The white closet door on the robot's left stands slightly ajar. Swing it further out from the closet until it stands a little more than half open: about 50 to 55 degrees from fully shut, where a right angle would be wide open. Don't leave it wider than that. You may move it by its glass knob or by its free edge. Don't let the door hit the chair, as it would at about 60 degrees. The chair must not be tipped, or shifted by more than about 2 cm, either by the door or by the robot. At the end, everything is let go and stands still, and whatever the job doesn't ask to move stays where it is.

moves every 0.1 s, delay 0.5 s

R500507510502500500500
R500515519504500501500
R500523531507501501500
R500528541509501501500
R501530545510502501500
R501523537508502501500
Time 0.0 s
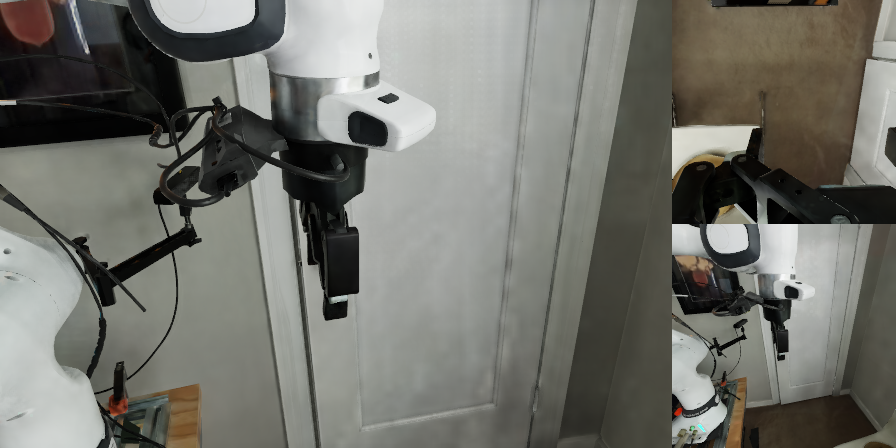C523 R494563351493599510478488597085e379488346

R501523537509502501500
R502523539510503501500
R502526543511503501500
R502521535508502501500
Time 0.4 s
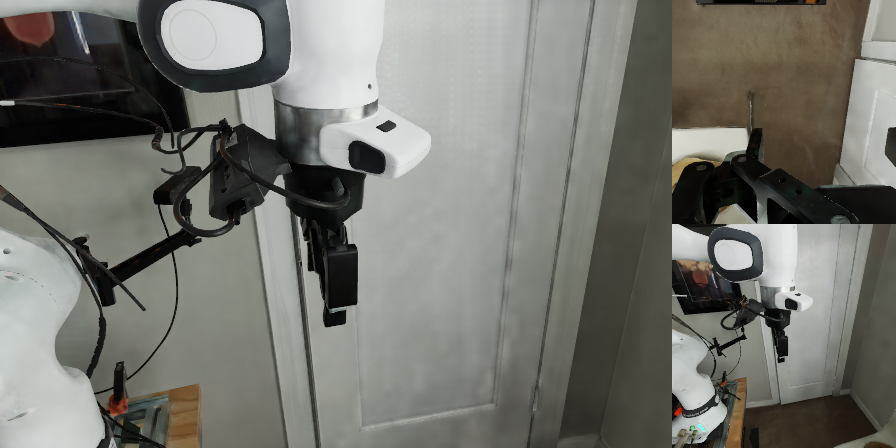C523 R493571361492598517478482596085e380488346

R501523536508502502500
R502523539510502502500
R502526544511503502500
R502522536509502501500
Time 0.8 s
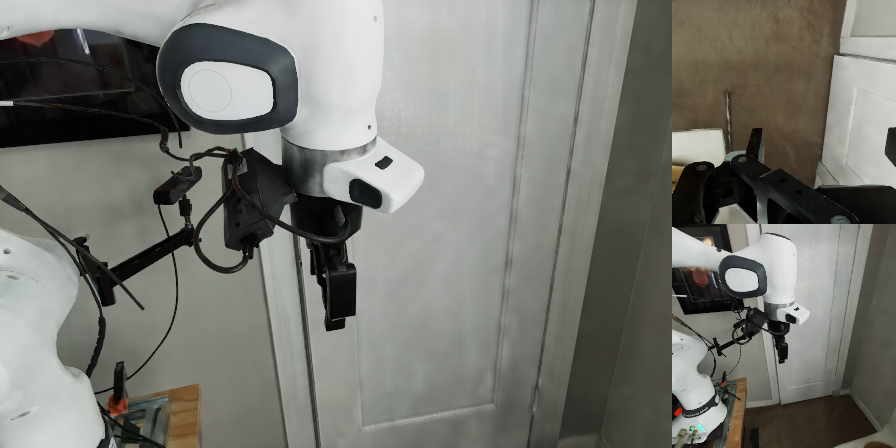C523 R493577369492597525479474594085e381487345

R502523536509501501500
R502523538510501501500
R502525542512501501500
R502521534510501501500
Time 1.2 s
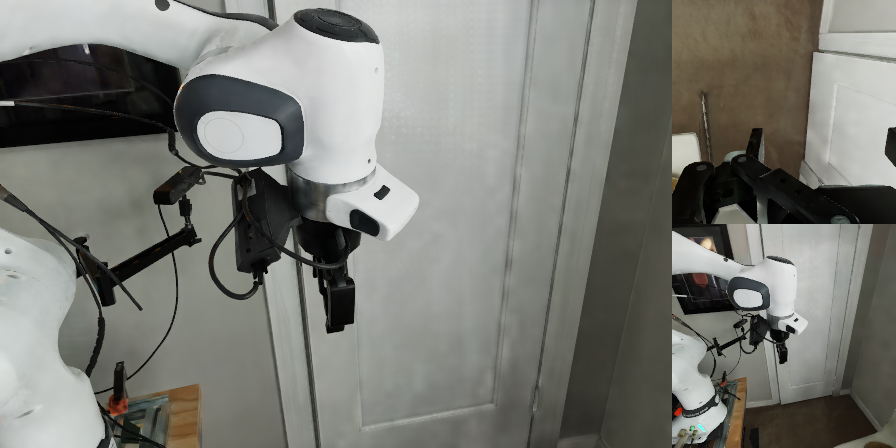C523 R493584379491594532481466592085e384487345

R502523534510501501500
R502523536511501501500
R502526541512501501500
R502522533510500501500
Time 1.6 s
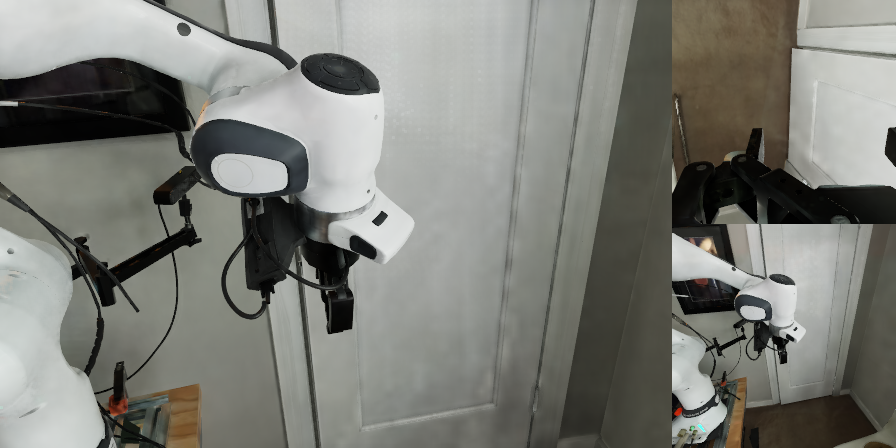C523 R492592391490591541483458589085e389485345

R503523533510500501500
R504524536511501501500
R504526540513502501500
R503523532510501501500
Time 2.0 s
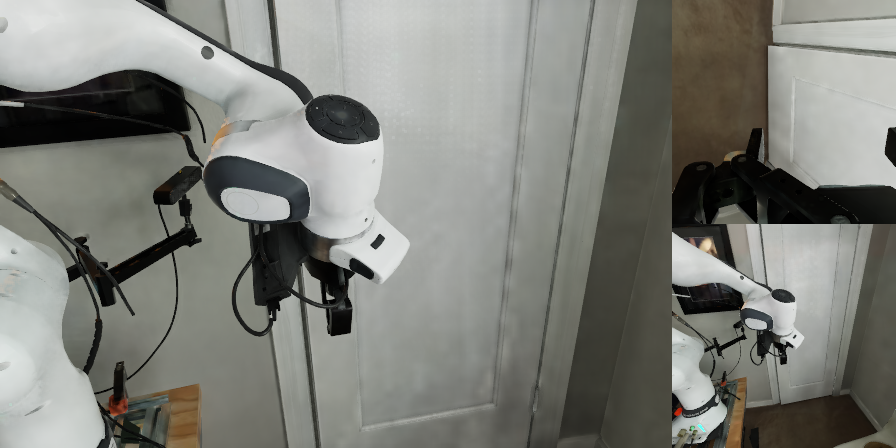C523 R492597400490587549484450585085e395484346

R503524532510501501500
R504524535511501501500
R506524540513502501500
R507520532509501500500
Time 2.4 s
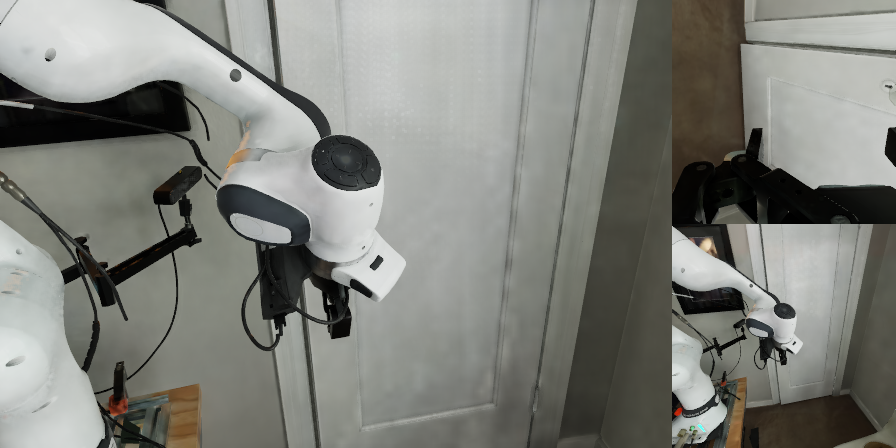C523 R491604412489580559486440579085e404483349

R509522534510501500500
R510522538511502500500
R509523543514502501500
R508520535511501501500
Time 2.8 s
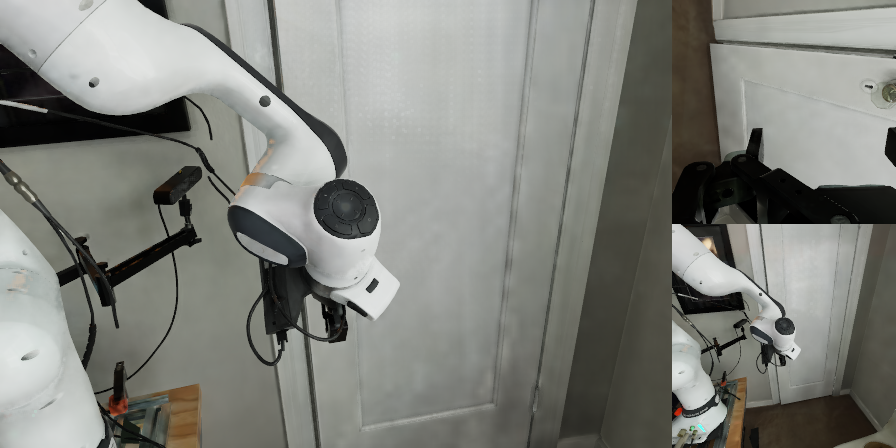C523 R489610420488573567488432572085e412484353

R508521537512501501500
R508521542514501501500
R507521548517501501500
R506519539513501501500
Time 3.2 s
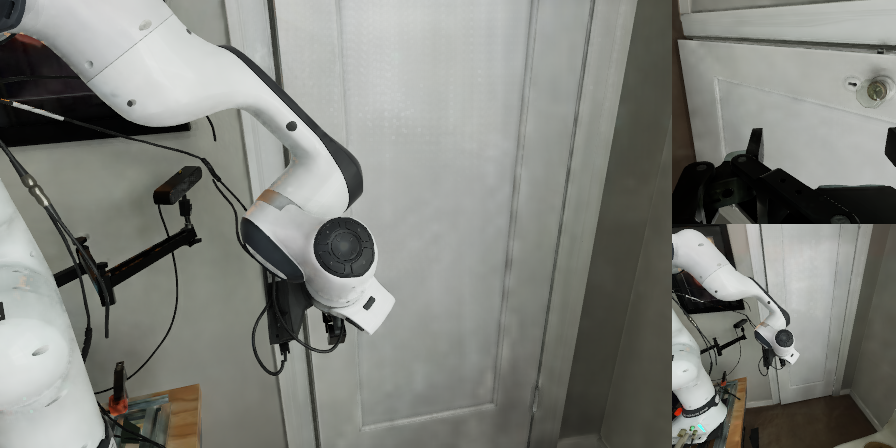C523 R489616430489566575490425565085e420485360

R507521539513501501500
R507520543515502501500
R507518546517502501500
R506520548520502501500
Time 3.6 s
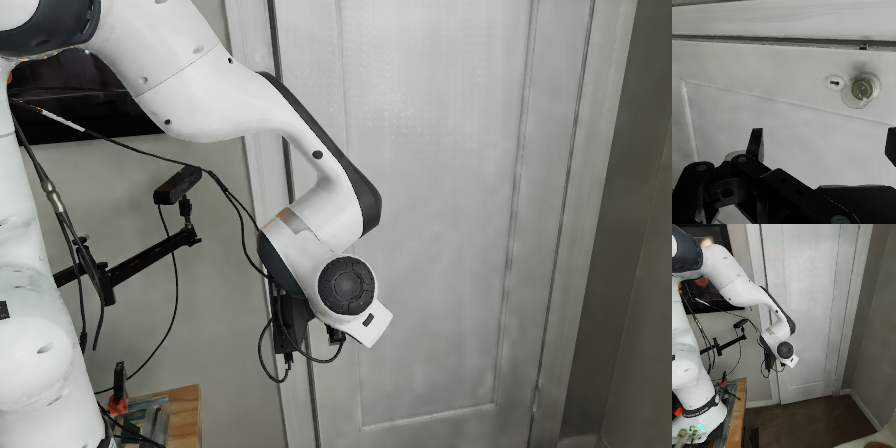C523 R489621440489555583492416554085e430488368

R507520547521503501500
R508518541519503501500
R509515536518503501500
R510510531516503501500
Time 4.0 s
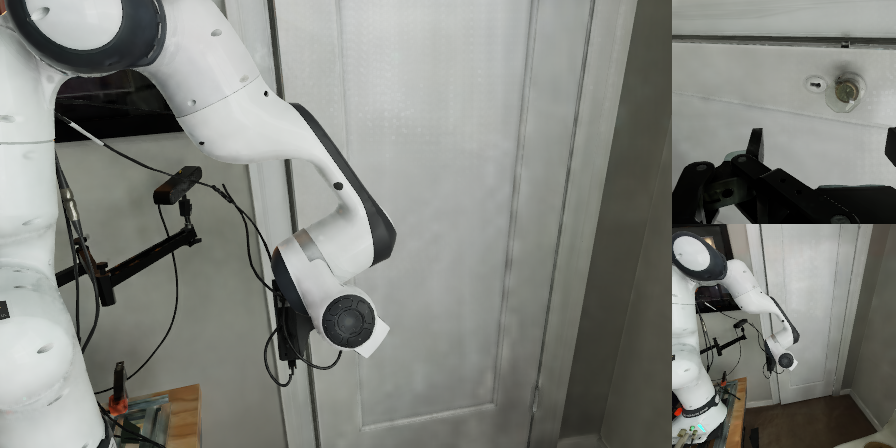C523 R489626451489543590494410542085e440495377

R510506528515504501500
R509503524513504500500
R508502520511504500500
R508501517510503500500
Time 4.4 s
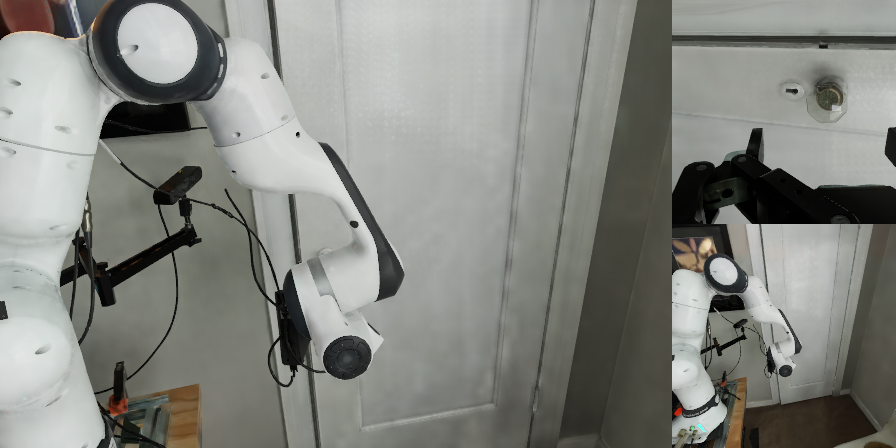C523 R487631464488524596498403524085e450504386

R508499515510503500500
R508499514510503500500
R508499513509504499500
R507500513509504499500
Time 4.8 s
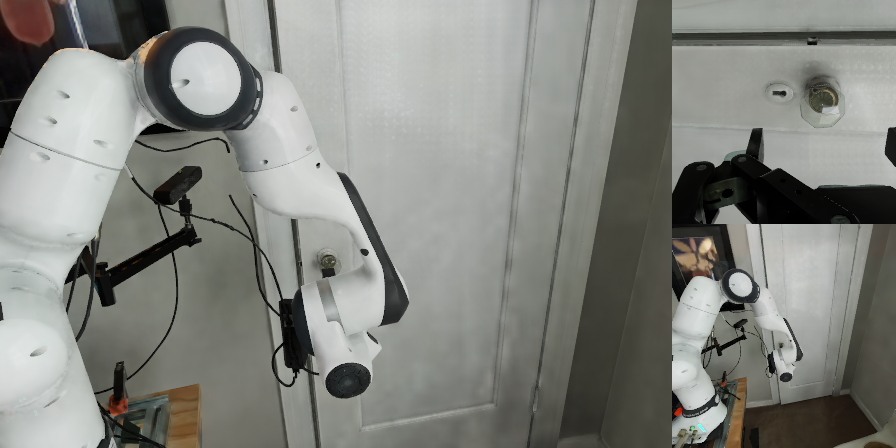C523 R487633471489513599500401513085e456511390

R507500510507503499500
R507500508506503500500
R508499505504503499500
R508498504503503499500
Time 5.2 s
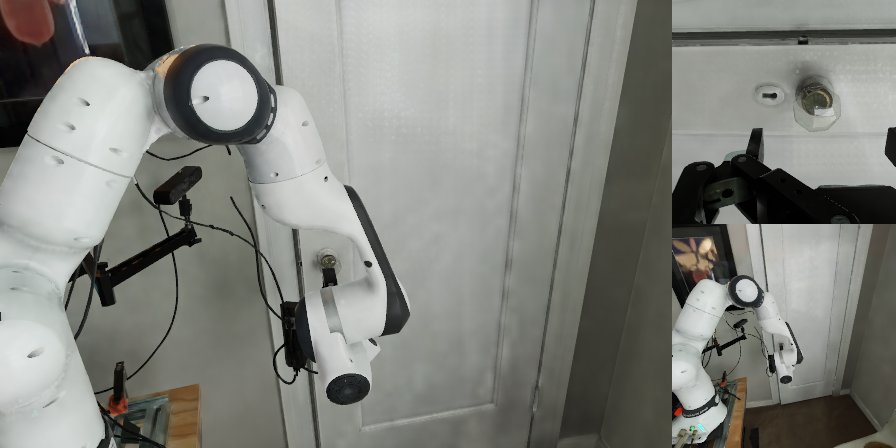C523 R488633473490506599501400507085e459515391

R507498504503503499500
R506497504503503499500
R505498503503502499500
R503500501
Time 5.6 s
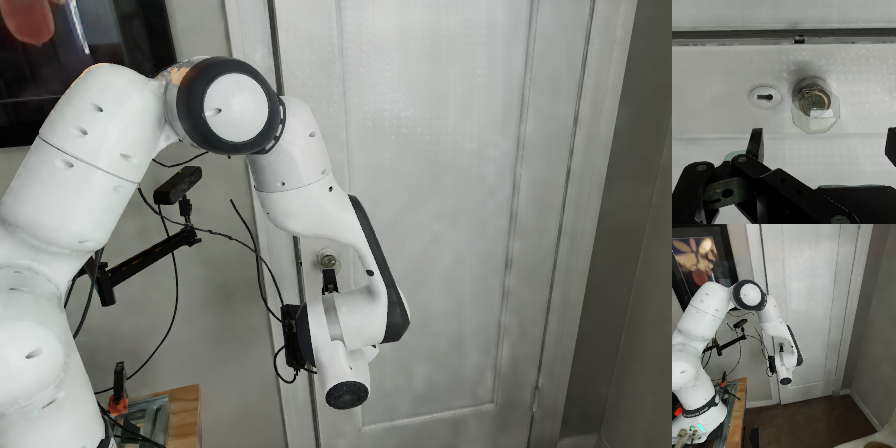C523 R488633475490503599501400503085e461517392

R502501500
hold
hold
hold
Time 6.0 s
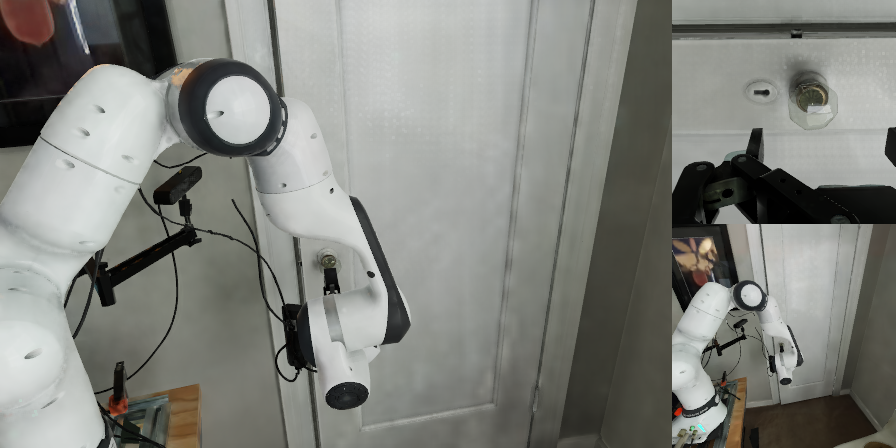C523 R489632476492501600500400501085e461518392

hold
hold
hold
hold
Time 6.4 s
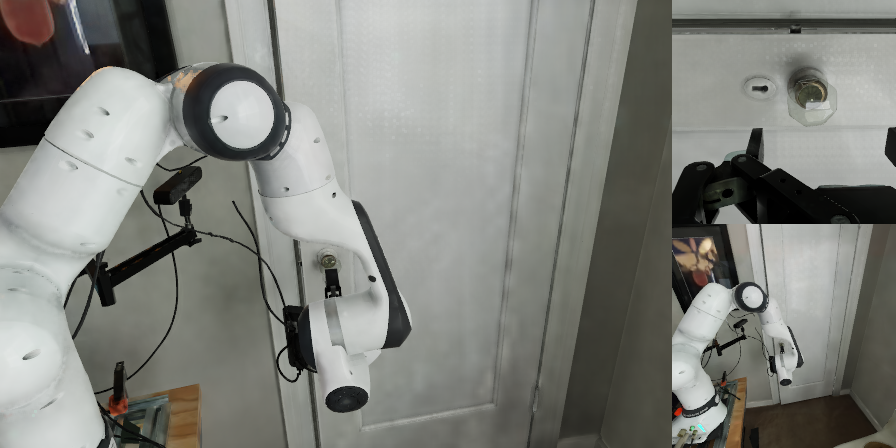C523 R490633476493500600500400500085e462519392

R499498515
R498497530
R498498538
R496501545
R496503548497499501500
R497505544497499502500
R498506543497499502500
R499507541497499502500
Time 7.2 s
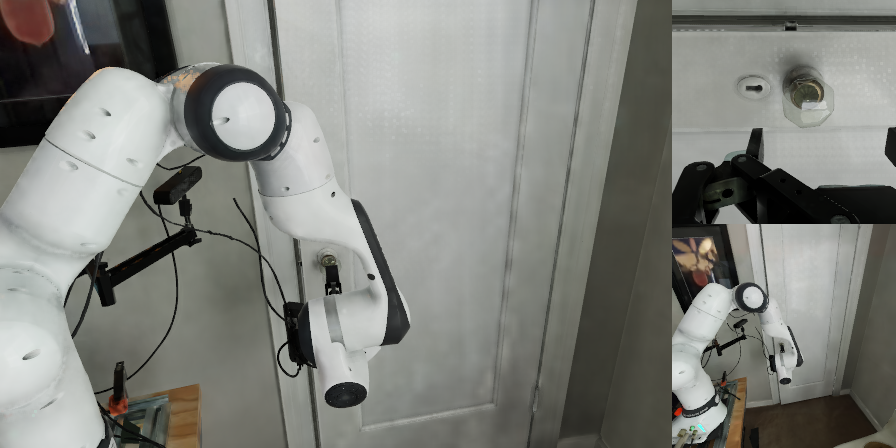C523 R489631483494498600499400498085e461519394

R501507529498500502500
R501507517498500502500
R502507507498500502460
R503507501497500502460
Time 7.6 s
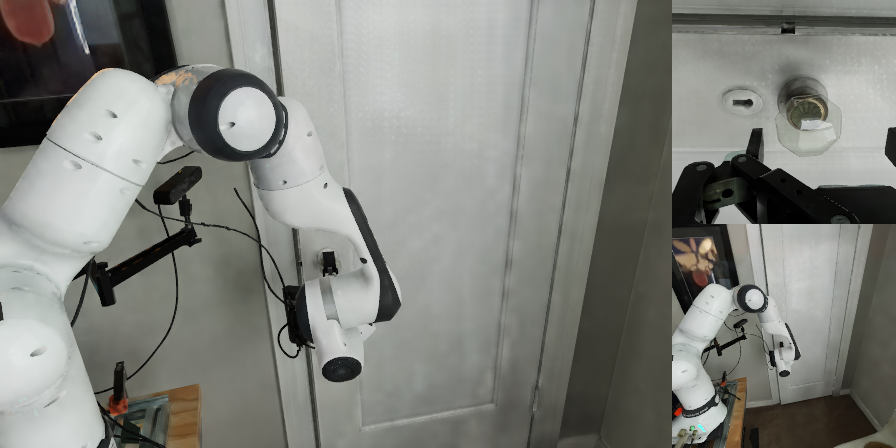C523 R488630495493498600498400498085e459520397

R503506499497500502460
R504505499497500502460
R503499499499500502460
R503499499499500502460
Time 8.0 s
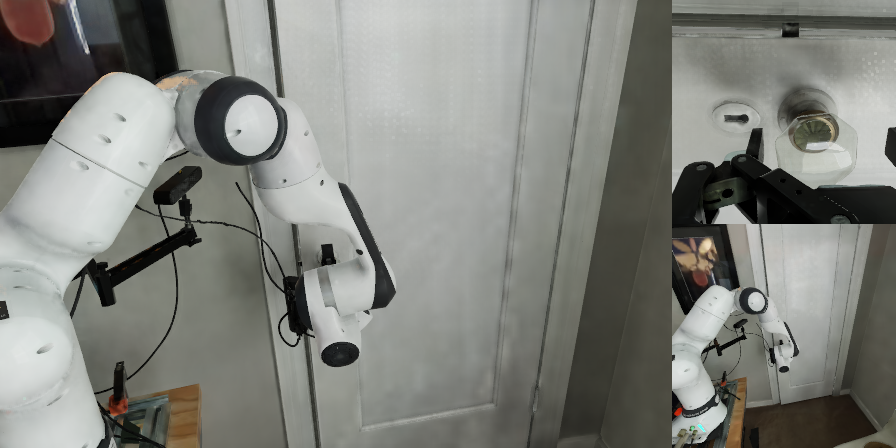C523 R487630501493498600498400498076e459522400

R503499498499500502460
R503499497
R505499490
R507499483
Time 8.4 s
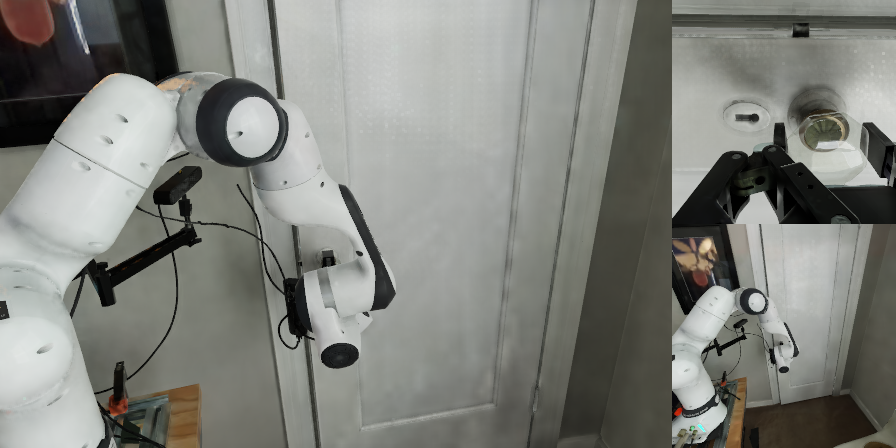C523 R487632501493500600499400500055e459522400

R510499469
R514499455
R514499456
R517499447
R519499443
R520499442
R522499441
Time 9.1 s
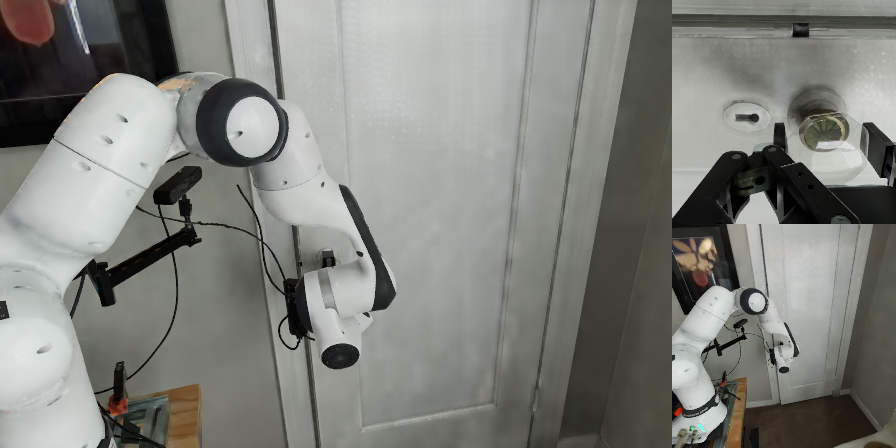C523 R488632499492499600499400499055e459522399

R523499441
R524499442
R519499456
R520499457
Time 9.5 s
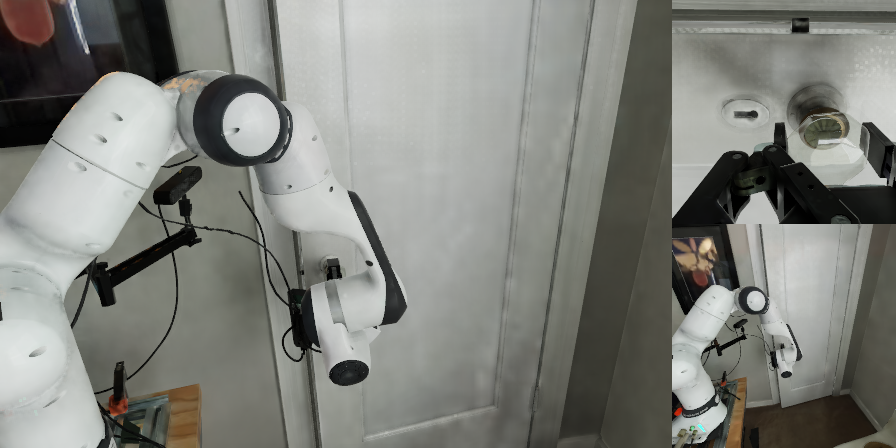C523 R491632487492499600499400498055e462521395

R520499458
R522499455
R518499464
R520499461
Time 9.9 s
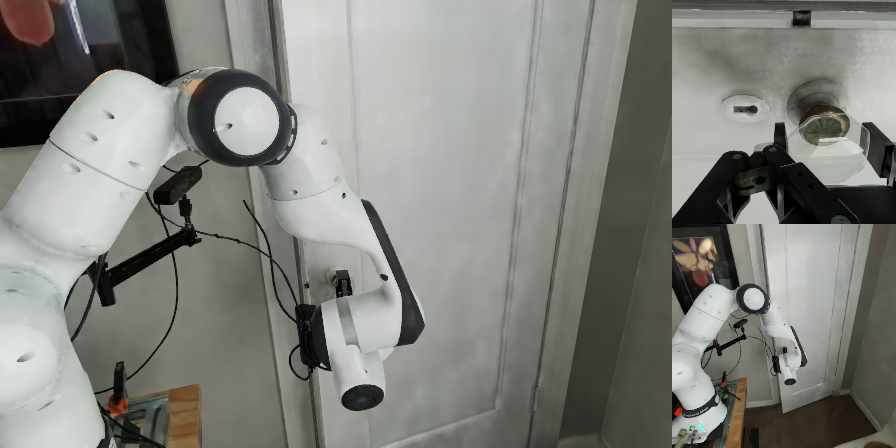C523 R497632471493498600499400498055e465520389

R522499459
R525499456
R519499465
R521499464
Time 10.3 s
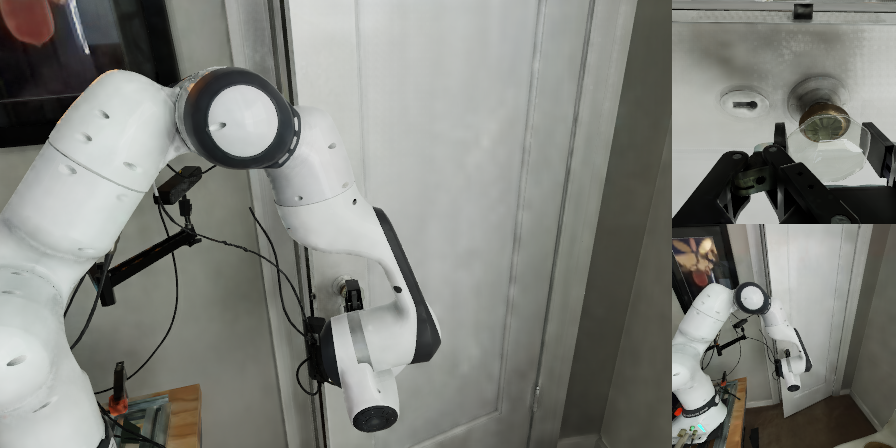C523 R502632463493499600499400499055e467520385

R523499463
R524499462500497501490
R518499471501497502490
R521499469501497502490
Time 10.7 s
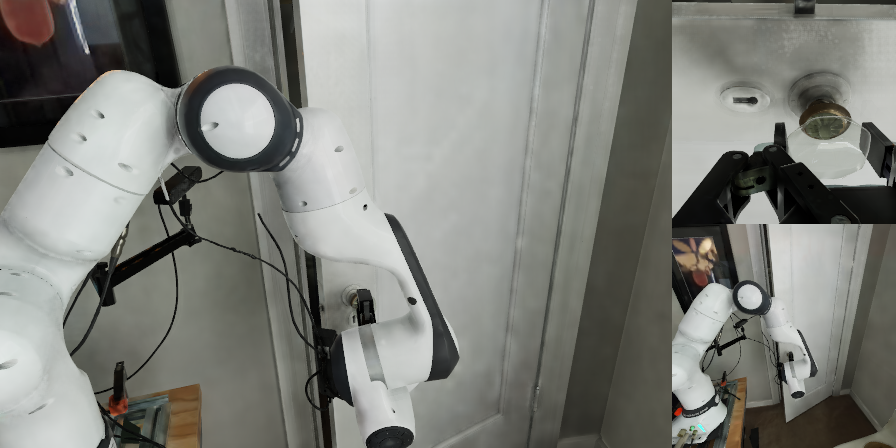C523 R508632452495500600499400500055e469520381

R524499467501497502490
R526499464501496503490
R521499471501497503490
R524499469500497504490
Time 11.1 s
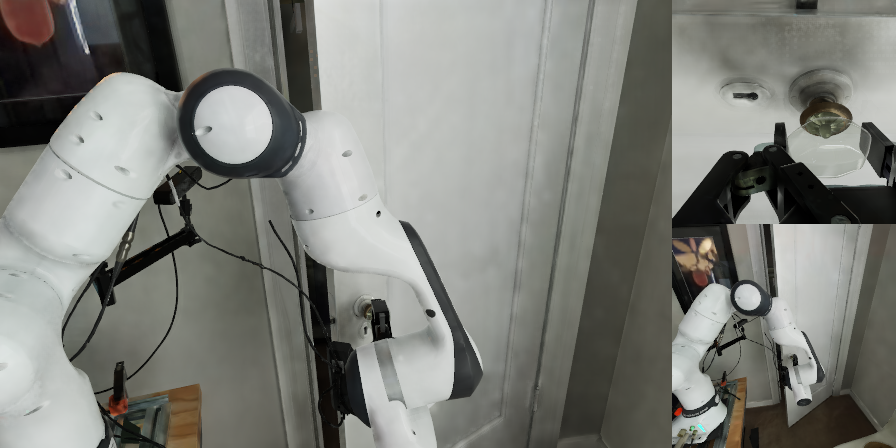C523 R514632442496501600498400501055e471521376

R527499467500497504490
R529499465500497504490
R522499473501497504490
R525499472501497504490
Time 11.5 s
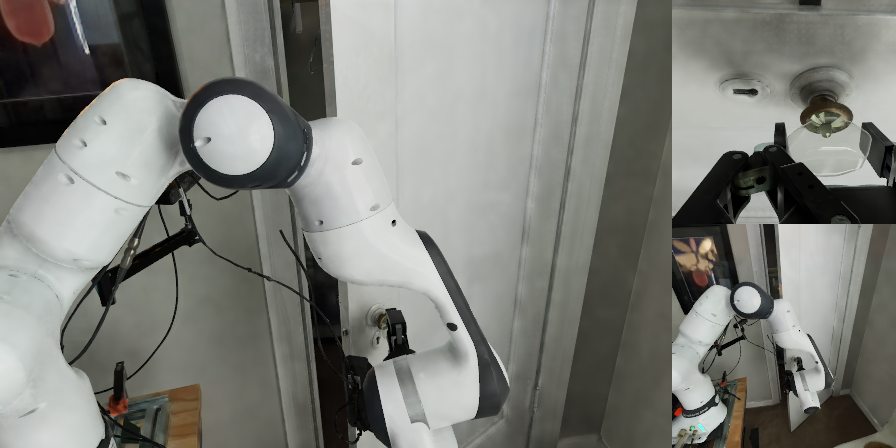C523 R522632432496501600497400500055e474524372

R527499471501496505490
R529499469501496505490
R533499467501496505490
R537499465501497506490
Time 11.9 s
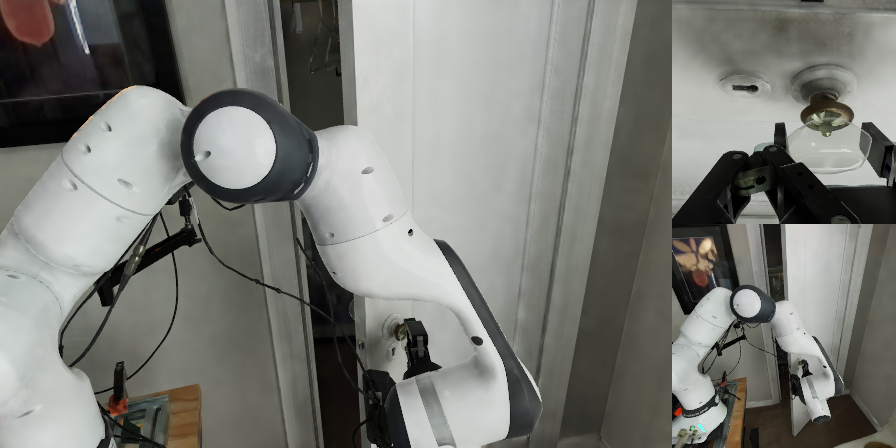C523 R529632425497501600496400501055e476526368

R535499467501497506490
R536499468501497506490
R536499469501497506490
R528499476501496507490
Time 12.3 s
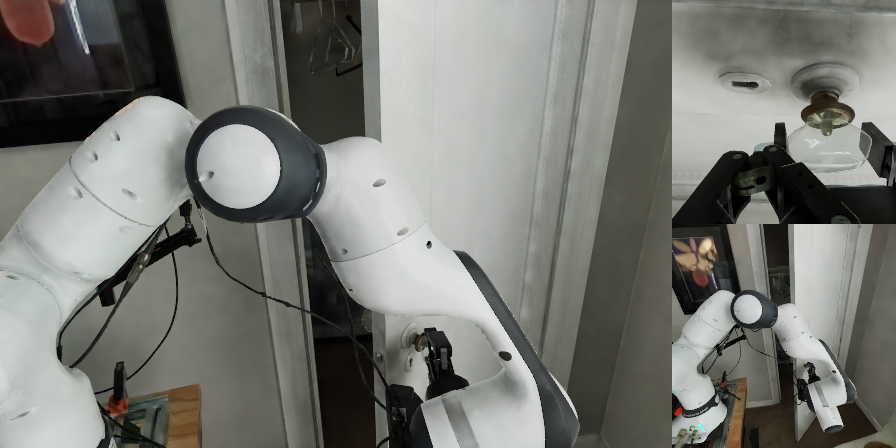C523 R537632417496501600495400501055e479531364

R527499477501496507490
R526499478501496507490
R519500484501495507490
R518500485501495507490
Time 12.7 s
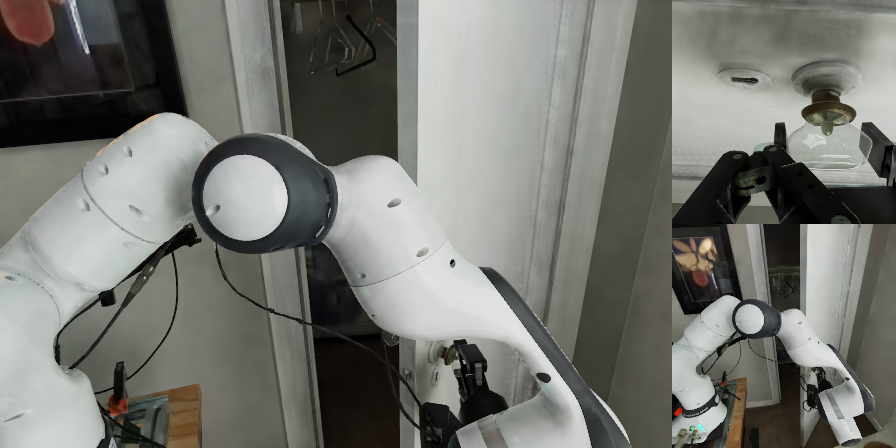C523 R550632406498501600494400501055e482537358

R517500486500496508490
R514500488500496508490
R513500489500496508490
R511500490500497508490
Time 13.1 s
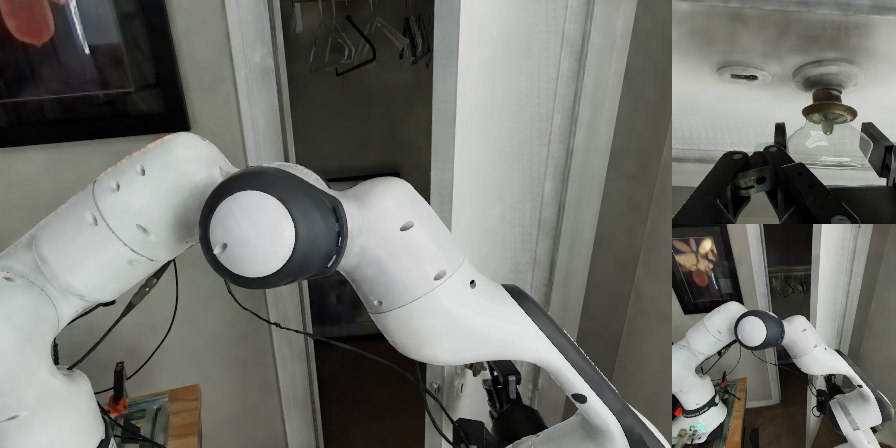C523 R558632400498501600494400500055e484543354

R509500491500497508490
R507500492500497508490
R507500493501497508490
R507500493501497508490
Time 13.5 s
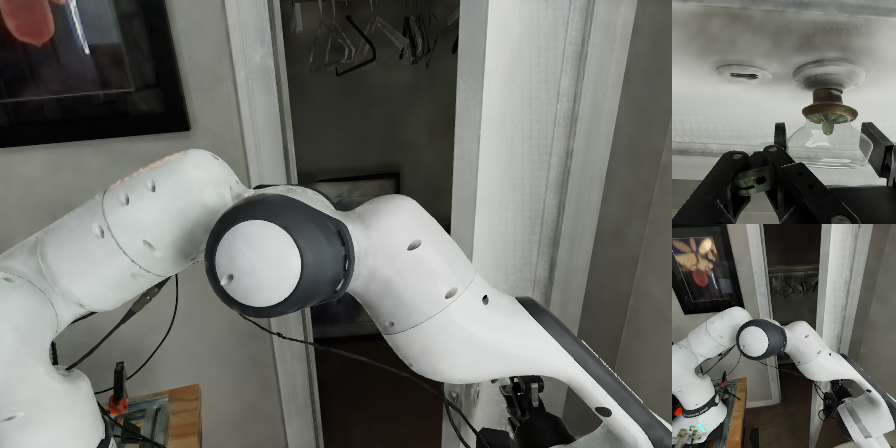C523 R563632398497501600493400500055e485547352

R506500493501498508490
R505500494500498508490
R504500494500498508490
R503500495500498508490
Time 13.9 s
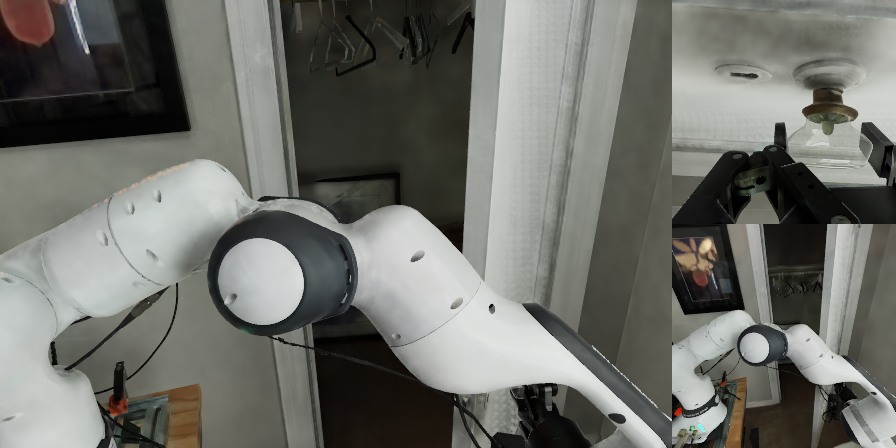C523 R566632396496501600494400501055e486550351

R501500496501498508490
R500500497501498508490
R499500497501499508490
R499500497500499508490
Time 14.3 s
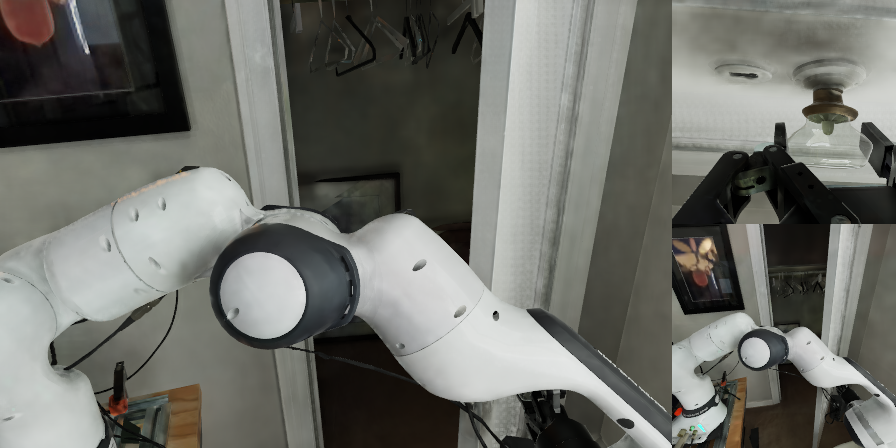C523 R568632395495501600494400501055e486553350

R499500497500499507490
R499500497500499506490
R499500497500499504490
R498500498
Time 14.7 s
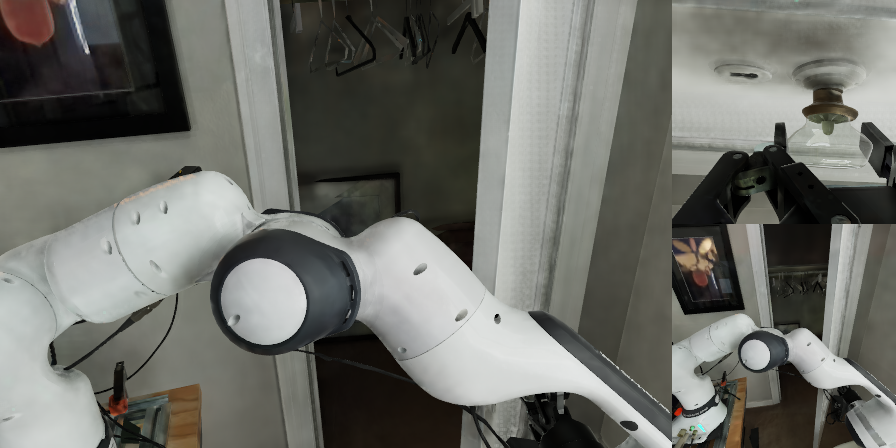C523 R568632395495500600494400500055e486554349

R498500498
R498500498
R498500498
R498500498
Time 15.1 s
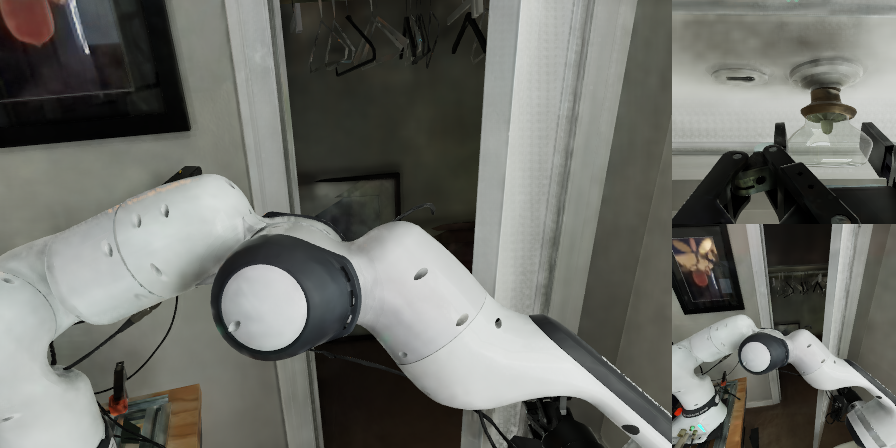C523 R569632394495499600500400499055e486554349

R498500498499500499530
R498500498500500499530
R498500497500500499530
R498500496500500498522
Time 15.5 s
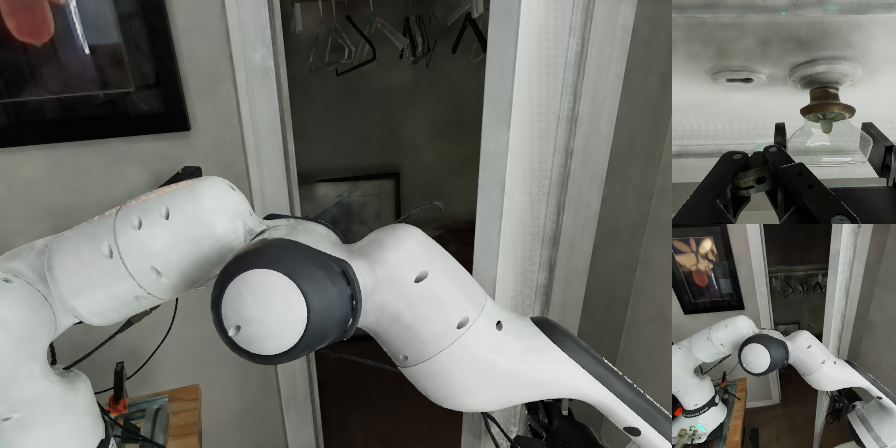C523 R569632394494499600501400500055e486555348

R500500487499502496510
R501500479499503496500
R500499473499504496500
R499498471499504496500
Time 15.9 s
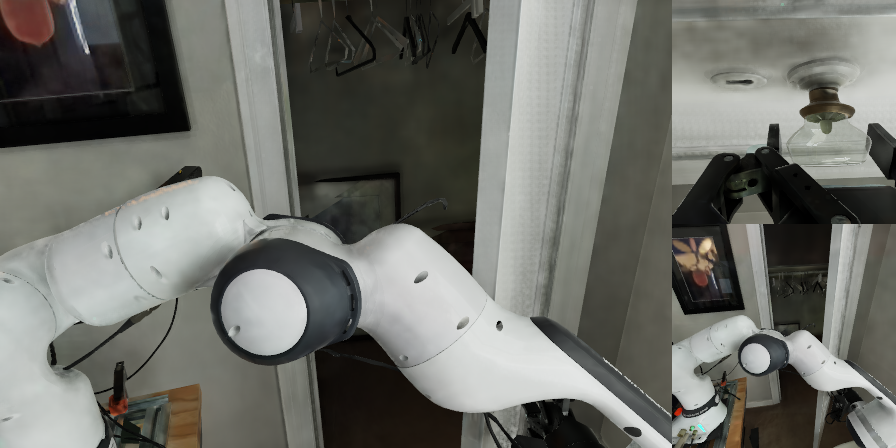C523 R568632393494499600503400499075e486555348

R498498475499503496500
R497498482499503496500
R497498489499502496500
R496498494498501496500
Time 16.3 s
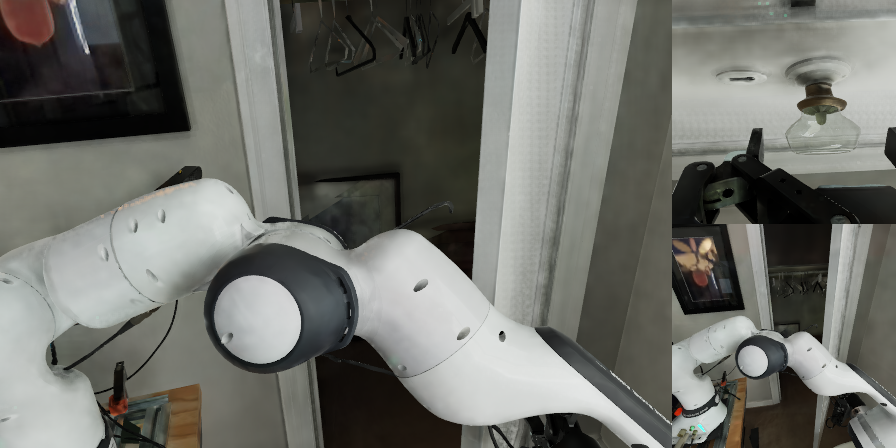C523 R569632387497499600504400499084e486555345

R495498496498501496500
R495498497498501496500
R495497496498501495500
R495496496498501495500
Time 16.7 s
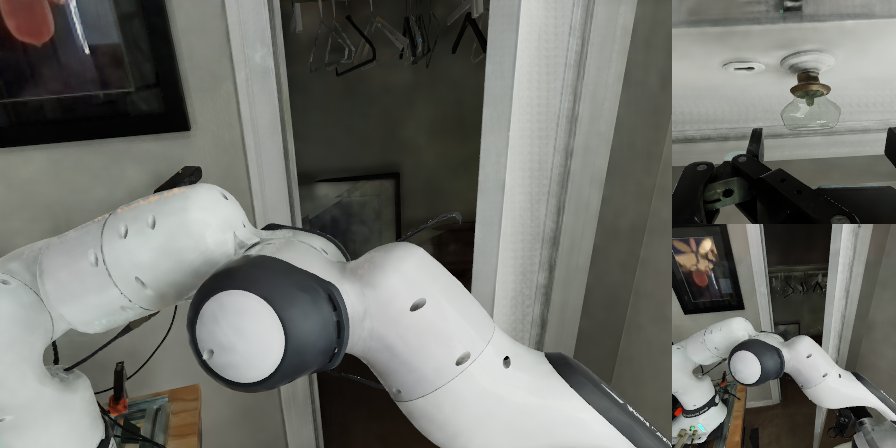C523 R569631377501498600504400498084e485555340

R495495496498501495500
R495496499498501495500
R496496502497501495500
R496496504497501495500
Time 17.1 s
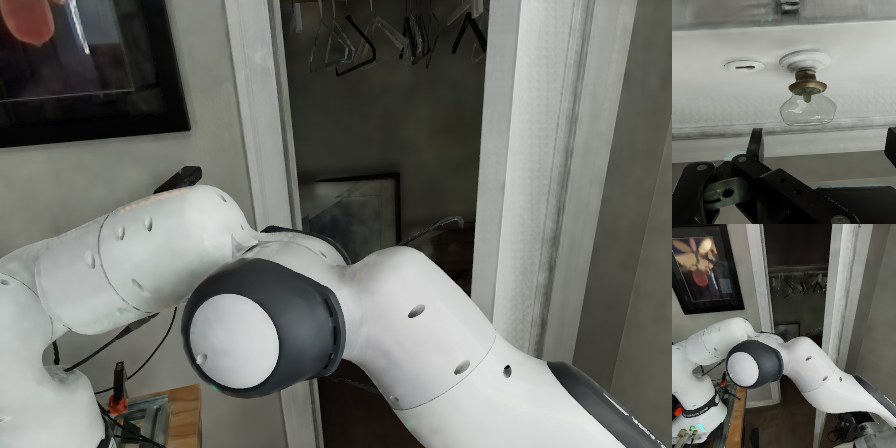C523 R568631375501498600505400498084e485555339

R496496505497501495500
R496496505497501495500
R497496505497501495500
R497497505497500496500
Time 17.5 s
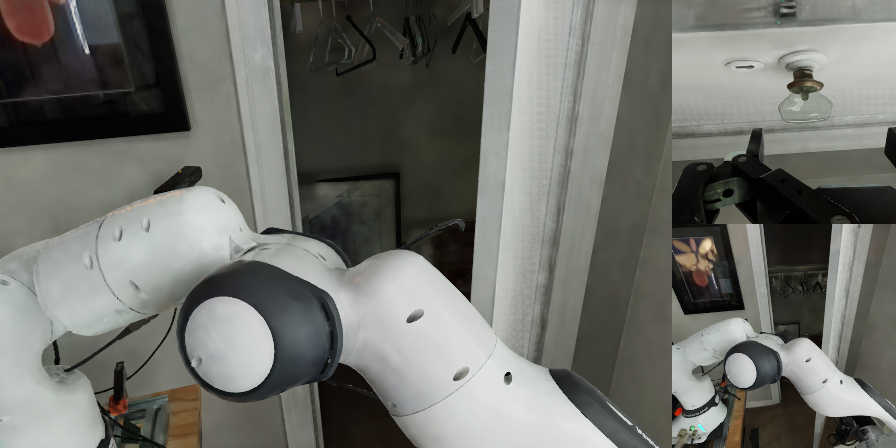C523 R568631373502498600505400498084e484555338

R497499505497500498500
R498502504
R499504502
R500505500
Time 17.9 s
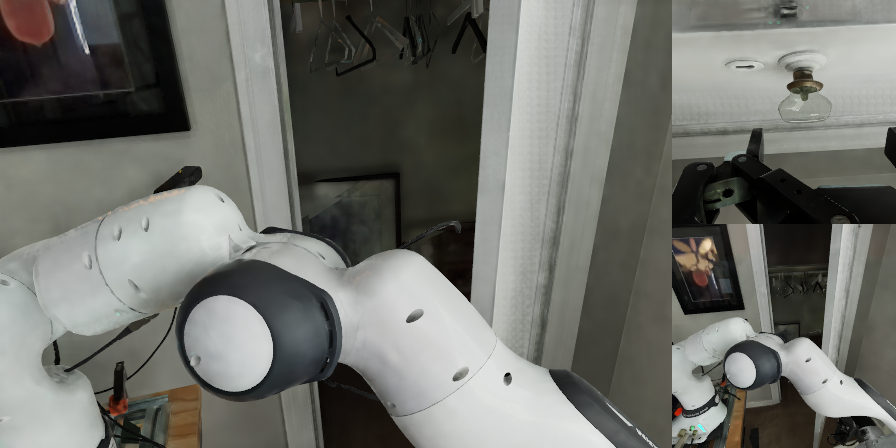C523 R568630373502498600502400498084e484554338

R501504499
R501502498
R502501498
R502500498
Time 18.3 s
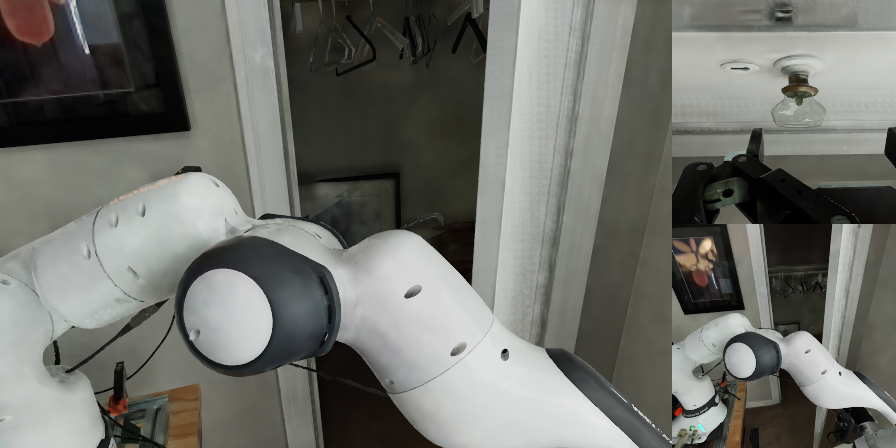C523 R567629375502501600500400501084e484551340

R502500499
R502500499
R502500499
R502500499
